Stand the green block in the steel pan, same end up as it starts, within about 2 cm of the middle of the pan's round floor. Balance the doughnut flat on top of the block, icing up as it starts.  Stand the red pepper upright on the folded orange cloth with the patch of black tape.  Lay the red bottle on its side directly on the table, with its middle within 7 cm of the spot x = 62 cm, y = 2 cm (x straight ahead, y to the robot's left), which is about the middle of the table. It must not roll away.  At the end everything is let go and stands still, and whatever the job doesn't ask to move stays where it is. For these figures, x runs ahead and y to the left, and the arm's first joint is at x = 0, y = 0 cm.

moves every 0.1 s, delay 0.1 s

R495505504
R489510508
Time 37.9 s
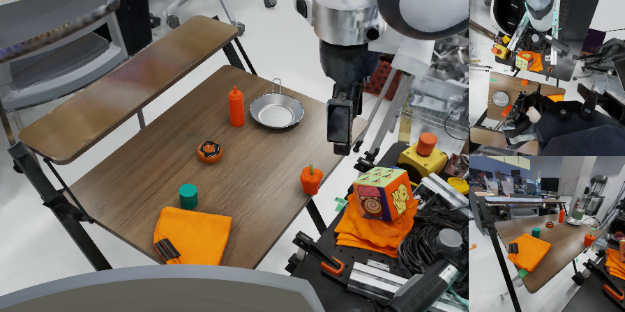C543 R545631392513599497465502406088e648543361

R477521516500502501500
R467530524501503502500
R457540532501504502500
R450547537501505501500
R445550539501506501500
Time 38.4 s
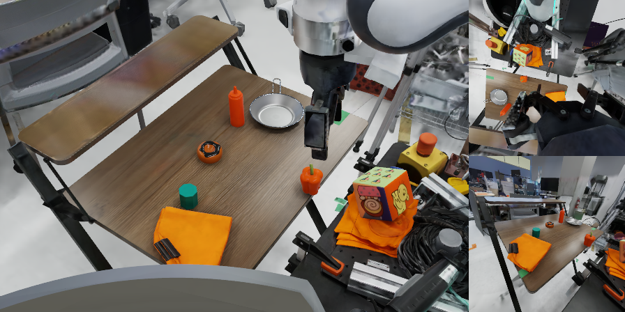C543 R537640398511599497462501407088e640540365

R442550539501507501500
R440550539501508502500
R439550539502508502500
R439550539502508502500
R438550539502508503500
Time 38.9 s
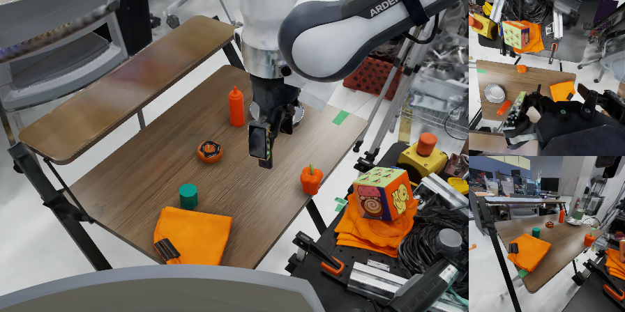C543 R520658412508600497455501411088e616539378

R438550539501509503500
R438550540501509503500
R439551541501508503500
R438551543502508503500
R439553542502507503500
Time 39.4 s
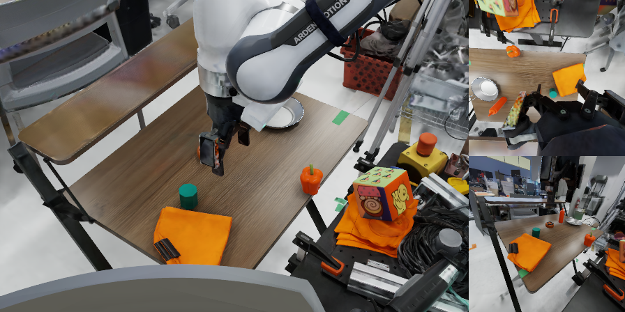C543 R501676424504600498446500416088e593547393

R439554542502507503500
R446554536502506503500
R452553532502505502500
R465546523502504502500
R474537516502502501500
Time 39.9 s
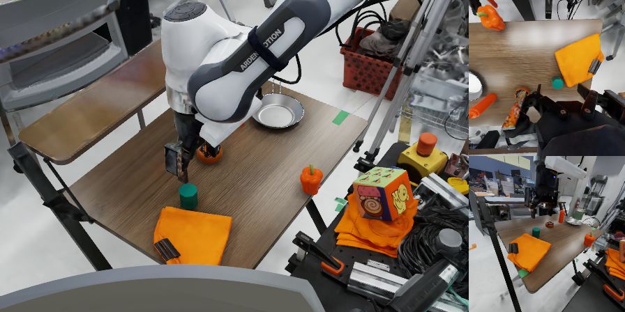C543 R485695437501600498440499420088e576561405

R483522510
R488510507
R491501506503501501500
R493497506503501501500
R495497506503501501500
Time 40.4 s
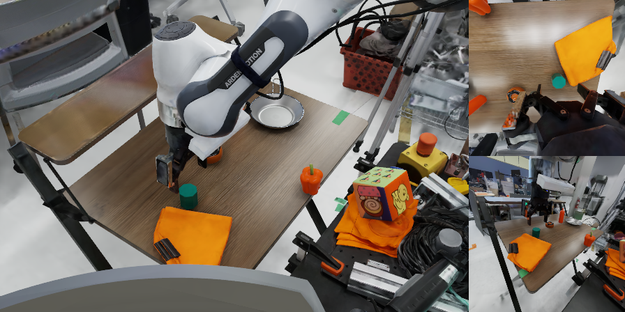C543 R480703438501600497440498420088e570568408

R497498506
R498499504
R499499502
hold
hold
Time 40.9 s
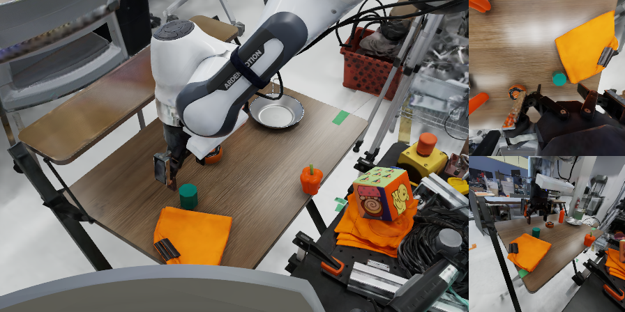C543 R479703440500600500439500421088e570568408

hold
hold
R501505499500499500482
R501511497500498500482
R502521496500496500485
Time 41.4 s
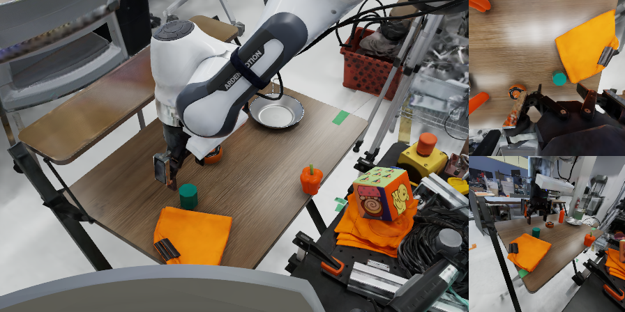C543 R479703440500600500439500421080e569569408

R503530495500495500495
R503531496499496500500
R503529497499497500500
R502519499
R500510500
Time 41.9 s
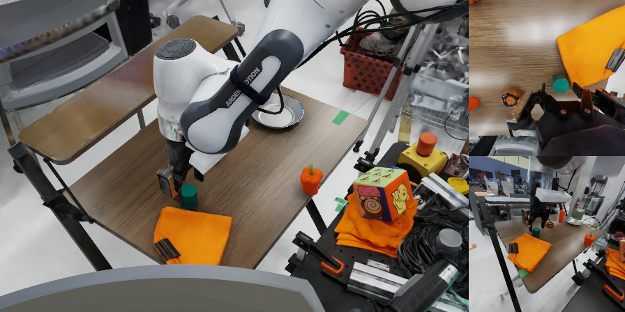C543 R480712439500600500441500419070e567572409

R499503500
hold
hold
hold
R500502500500498500460
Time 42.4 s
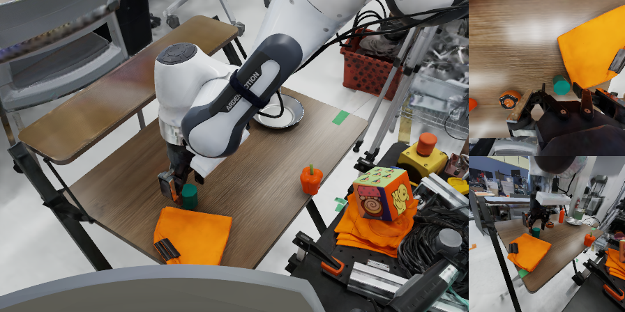C543 R480713439500600500442500419070e566573409

R500502500500499500460
R500502500500499500460
R500502500500500500460
R499502500500500500460
R499502500500500500462
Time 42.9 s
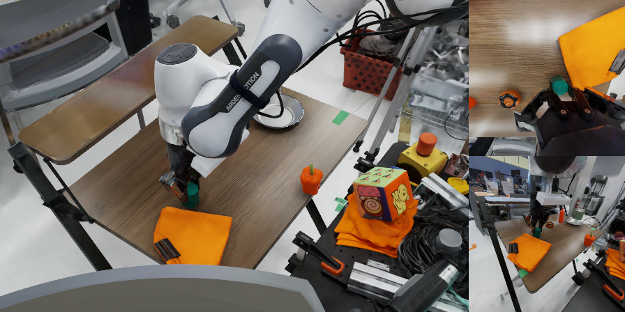C543 R480713439500600500443500418038e566573409

R500494500500500500462
R500486500500500500462
R501468501
R502452502
R515441515499501499490
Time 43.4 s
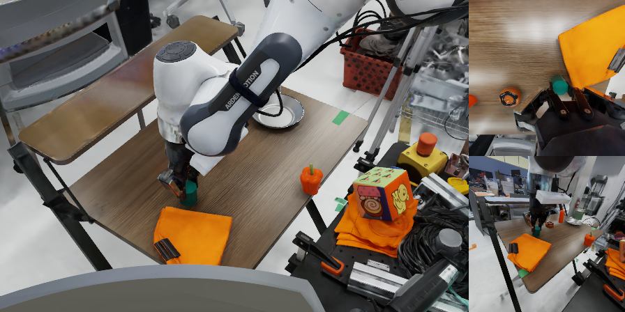C543 R479711440499600501443500418037e567572409

R528437526498502498490
R543451541498503498490
R554468551497504498490
R559485554497504498490
R560495554497505498490
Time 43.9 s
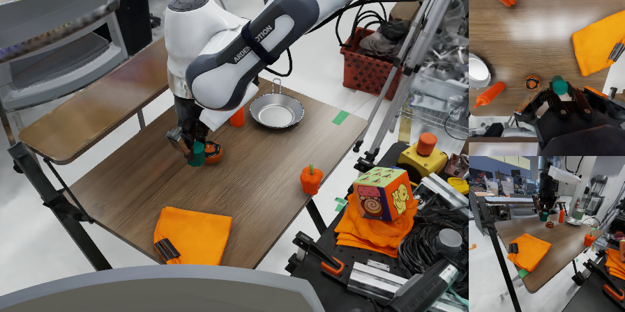C543 R486695455498600503441501419037e575564410

R556498552497505498490
R552498551497505499490
R549497550497504500490
R548497551497504500490
R547498552498504500490
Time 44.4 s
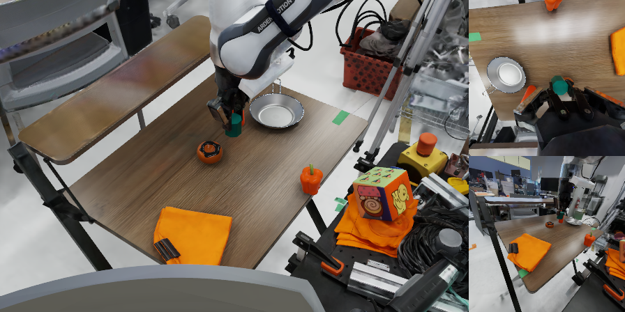C543 R506696478501600502437502422037e582563417

R545499553498504501490
R541500553497504501490
R538502554497504501490
R533509549497504501490
R529515543497503500490
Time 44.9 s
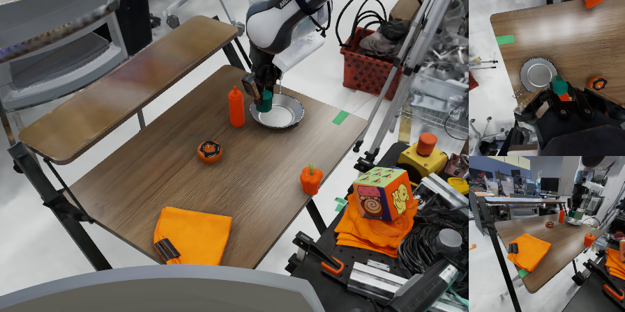C543 R524696500500600503434502425037e588565424

R520522530497502500490
R512526520496502500490
R503525510497501501490
R498521504497501501490
R496513501498501502490
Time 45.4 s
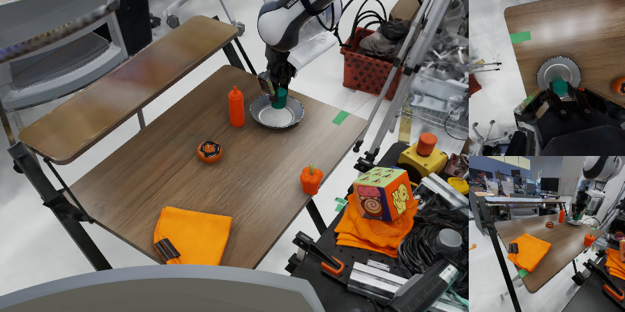C543 R532705511502600501432502426037e588571431

R496505501
R496500500
R496497500
R497496500
R497497499
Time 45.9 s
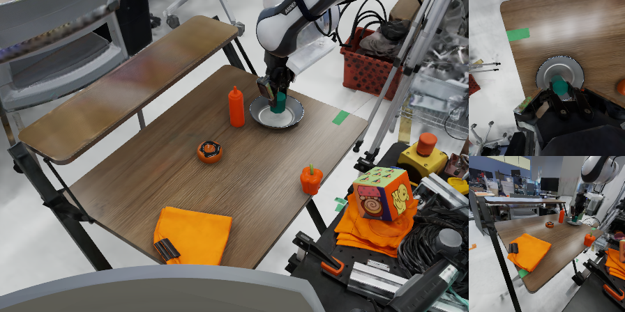C543 R532708511502600501432502426037e587573433

R498498499
R499498498
R500499498
R500499498
R500499498
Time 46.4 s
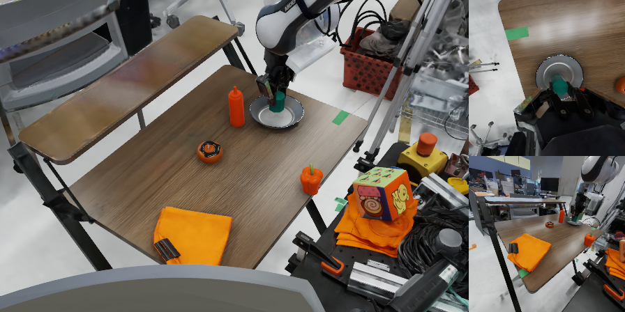C543 R531707511500600500432500427037e588573433

R500499498
R500499498
R500499498
R501499498
R501499499
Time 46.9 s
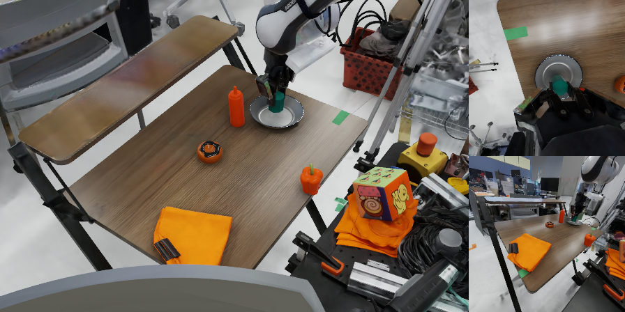C543 R531707511500600500432500427037e588574433

R502499499
R502499499
R501506499
R501513500
R501517500
R500521501
R499519502
R498515504
R497510506
R496507507
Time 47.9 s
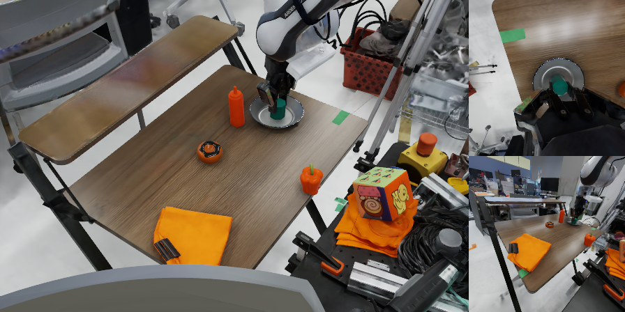C543 R532712509501600498432499427037e587575434

R496506508
R496505508
R497505506501500500540
R498503505501500500540
R499493503501500500540
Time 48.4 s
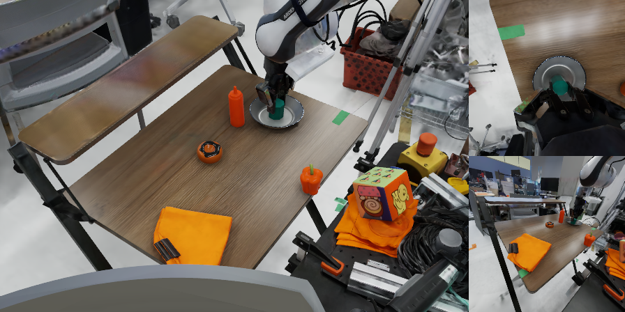C543 R531713510500600499432499427041e587576434

R500482502501500500540
R501462501500500499533
R502444498500500499524
R502426492499500498515
R500413486498499498505
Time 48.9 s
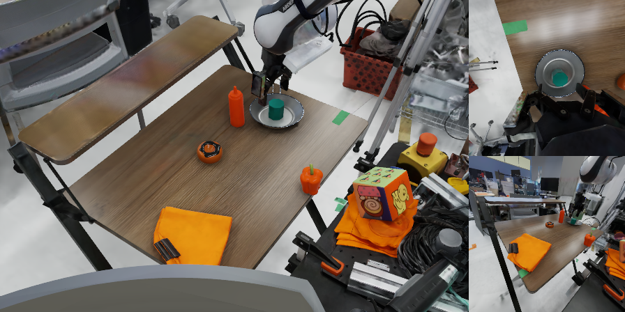C543 R529706514499600501432500427085e588574433

R488421469498499498500
R475433454498499498500
R462466439497499498500
R456495430497499497500
R455517428497500497500
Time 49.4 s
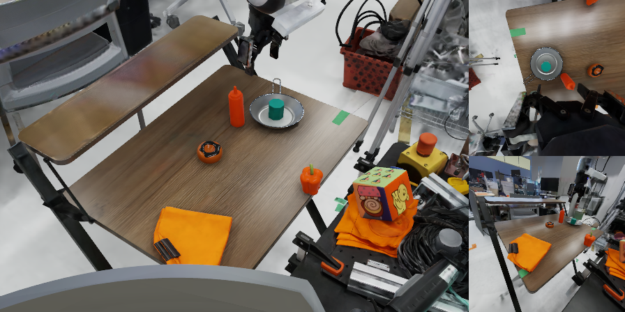C543 R519682506498600502434500425088e589564424

R456527431498500497500
R456532438
R455534445
R463541455501500498500
R469546465
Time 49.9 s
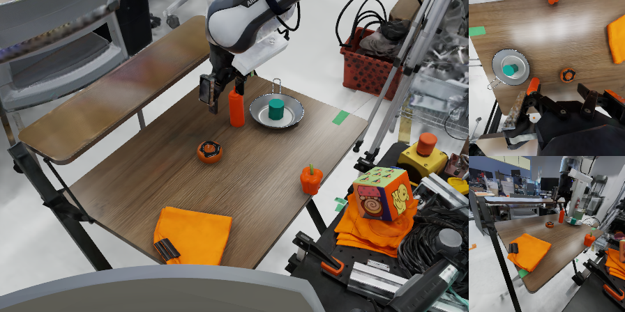C543 R499691482499600498435498424088e580566419

R481543481
R489538493
R496523501
R499511505
R500501504502501499500
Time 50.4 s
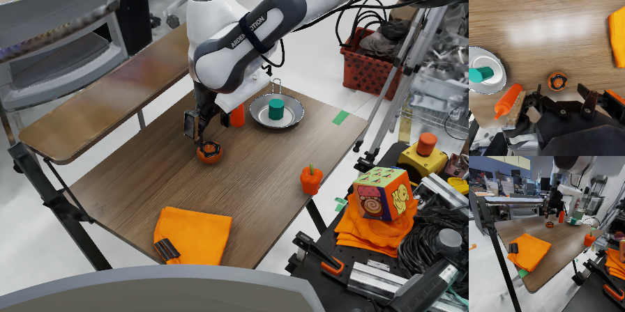C543 R492706474499600498436498423088e573574420

R501497504503501499500
R503496503502501499500
R504497502502501498500
R504498501
R503498500
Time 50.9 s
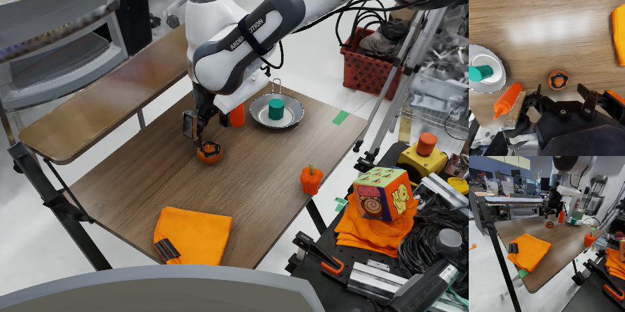C543 R491706475499600499436499424088e573574420

R503498500
R503498499
R502498499
R502498498
R502498498
R502498498
R502499498
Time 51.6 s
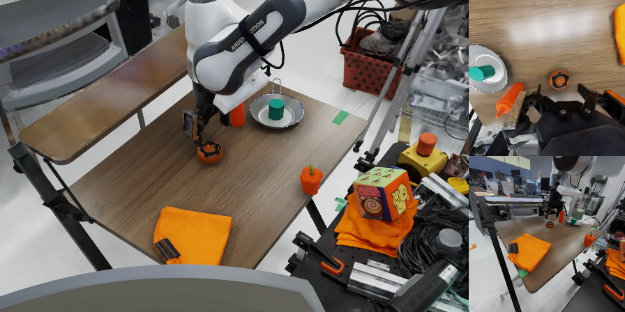C543 R492706475500600500435500424088e573574420

R502499498
R502500498
R502500499
hold
hold
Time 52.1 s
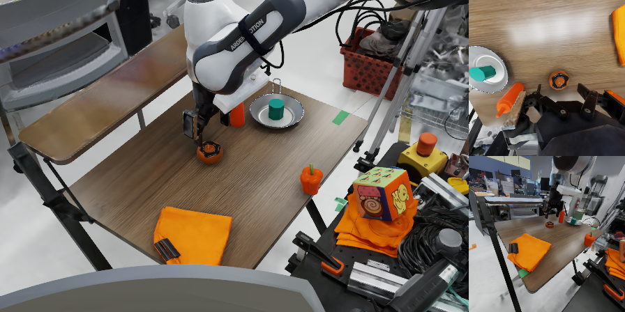C543 R492706475501600500435500424088e573574420

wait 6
R498506499
R497512499
R496522498
R494532499
R493535500
R491534503
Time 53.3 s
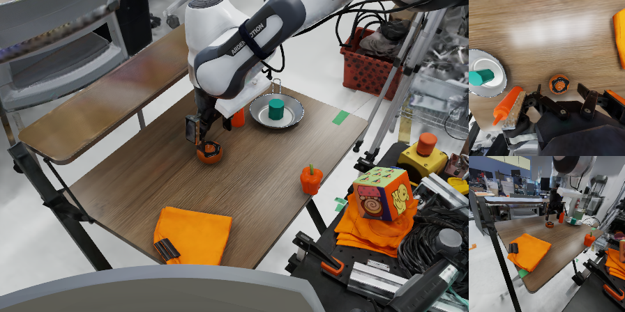C543 R493709473502600498435500424088e572575420

R490526506502501503500
R489517508502501503500
R488510508502500503500
R488507508502500503500
R488506507
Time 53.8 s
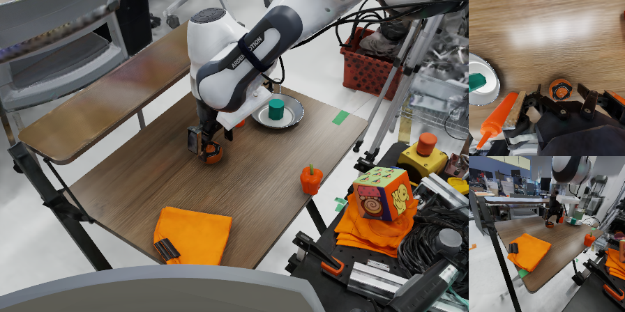C543 R494715473502600498435500424088e571578421

R489507507
R491508505501500502460
R493508504501500501460
R496506503500500500460
R498503502500500500460
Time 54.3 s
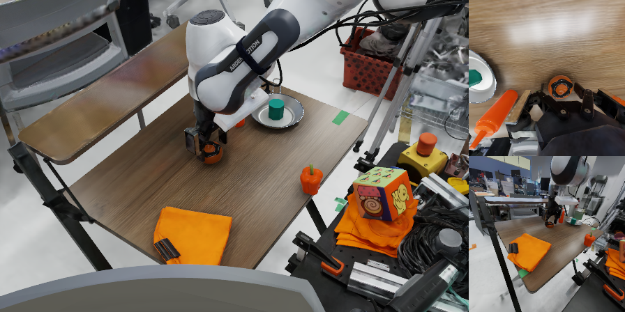C543 R491717474500600500435500424070e570580422

R499500501500500500460
R500499500500500500460
R501491500500500499460
R501482500500500499460
R502463499
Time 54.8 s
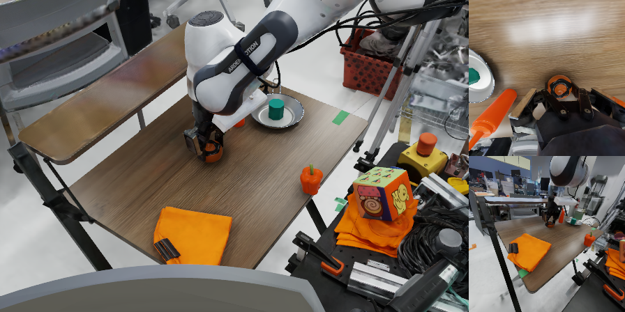C543 R490717475499600500435500424058e570580422

R504446498
R508427498
R512414497
R523412503
R533415508
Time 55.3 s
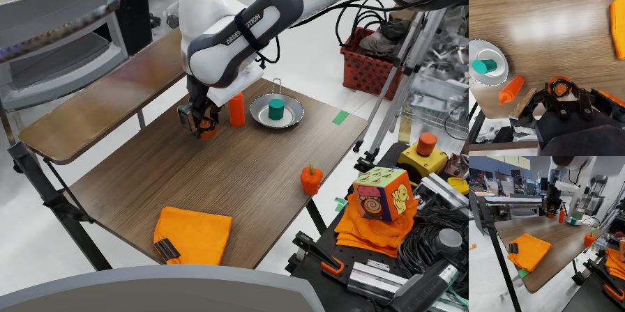C543 R488699478499600502435501424058e573573419

R550436520497500499490
R562455530496500499490
R571478537496499499490
R573492540496499499490
R571501539496499499490
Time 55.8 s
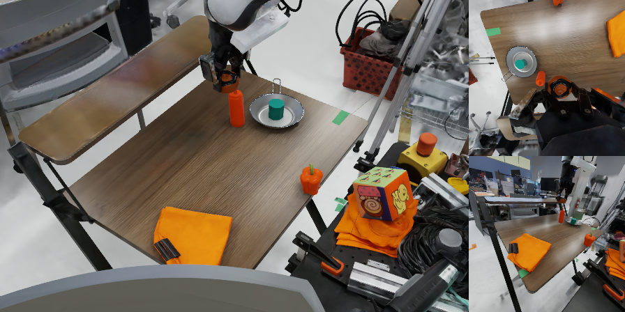C543 R503678492500600503433503425058e584562418

R567503538496499500490
R559516534496499501490
R551528530497498502490
R536543520497498502490
R523554512498498502490
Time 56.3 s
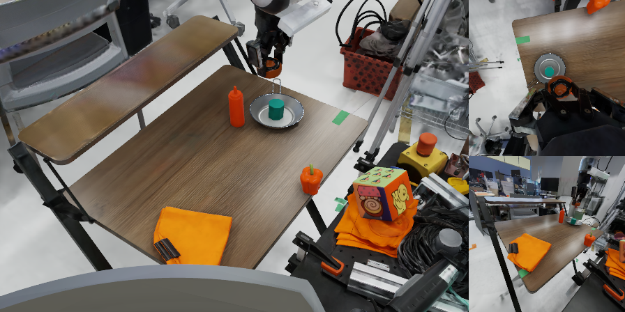C543 R528683509502600502433503426058e590563424

R510554503498498502490
R502549498498498503490
R499536497498499503490
R498525497498499503490
R498512499499499503490
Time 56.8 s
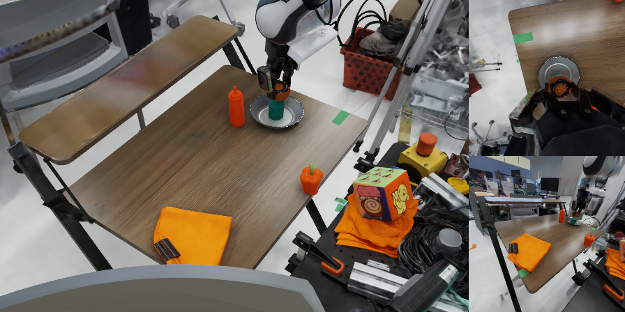C543 R532702511502600501433502426058e588570430

R498504500499499503490
R498499500499499503490
R498498499499499502490
R499498499499499502490
R499498499498499502490
R499498499
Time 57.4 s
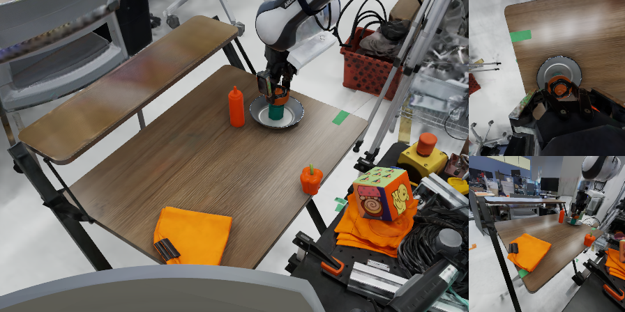C543 R532704511502600501433502426058e587571431

hold
hold
R500499497
R499499497
R499499497
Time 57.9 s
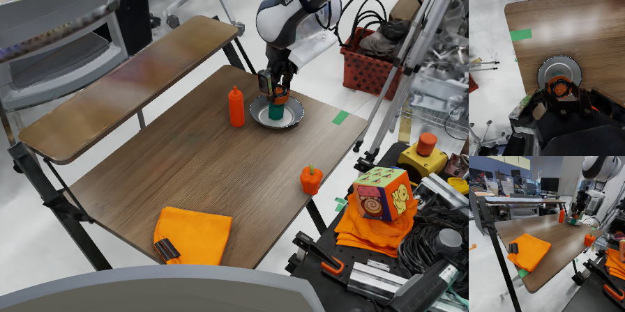C543 R532704511500600500434500425058e588571431

R500499497
R501499498
R501499498
R501499498
R501499498
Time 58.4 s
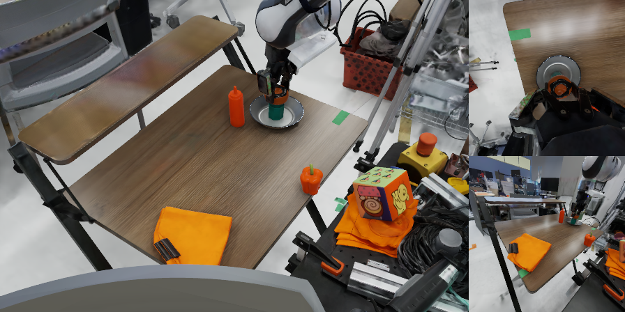C543 R532704511500600500434500425058e588571431

R501499498
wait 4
R500503499
R500508498
R500510498
R500511498
R500510499
R499509500
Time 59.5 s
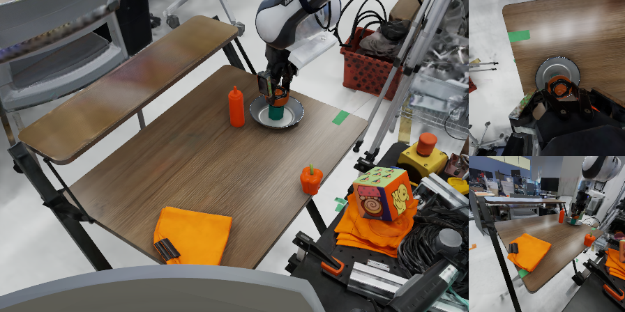C543 R532705510500600499434499425058e588572431

R499508501
R499507501
R499507501
R498505502
R498502503502500501530
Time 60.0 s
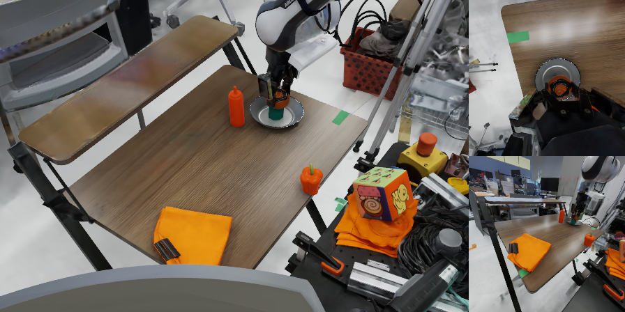C543 R532706509501600498434499425058e588572432

R498500503502500501530
R498489502501500500530
R500480500501500500522
R502464491500500500513
R505449480
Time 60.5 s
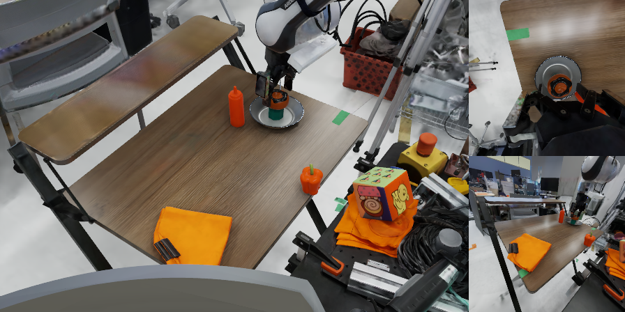C543 R531705511500600500434500425086e588571431

R513450454
R521455431
R528468412
R531478404
R533485403
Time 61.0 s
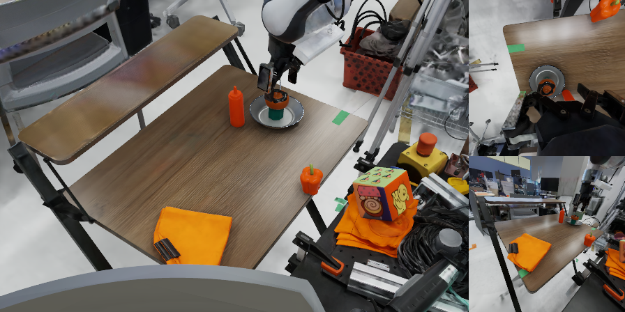C543 R533693496499600499434499425088e593559421

R533487405
R534488407
R533487409
R531493416
R528499423
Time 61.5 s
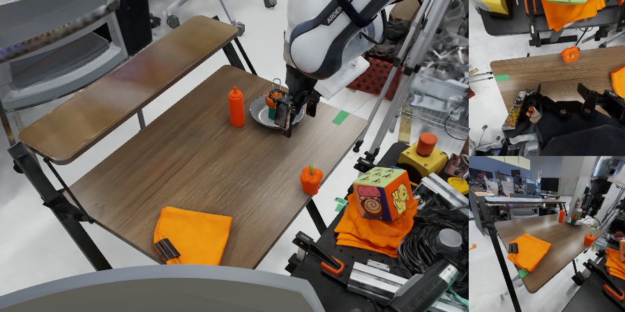C543 R540692464500600498434499425088e600547405

R522507445
R516514464
R510510483
R506505494
R503501499
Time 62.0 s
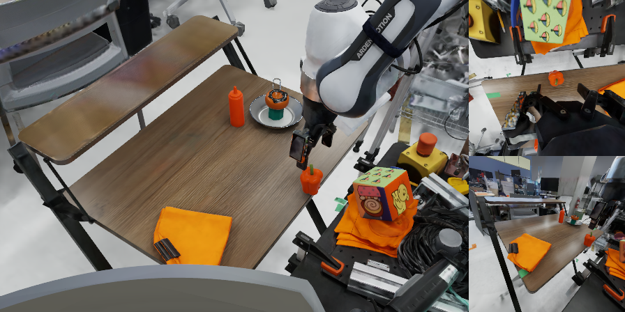C543 R546696446500600499434499425088e604543398

hold
hold
hold
hold
hold
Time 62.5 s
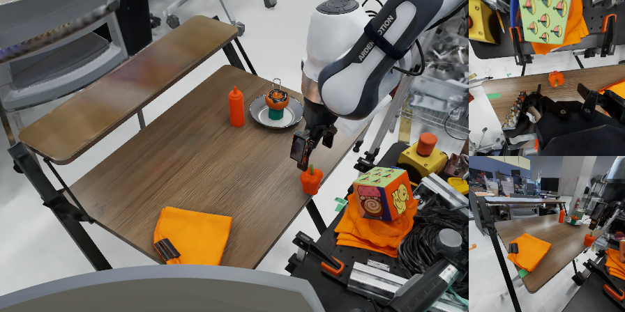C543 R546696446500600499434499425088e604544398

hold
hold
R501506501501500500490
R502514501501500500490
R503527500501500500492
R503539500
